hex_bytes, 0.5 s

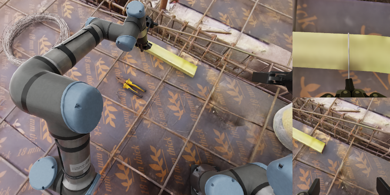R 362 448 202, 5 87 49, 100 -1 -8, 88. L -46 803 546, 3 100 7, 90 0 -43, 1. Camera 877, -3 96 29, 100 3 0

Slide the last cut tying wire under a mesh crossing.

80080080080080080000074C7D16D18117D4637FF5
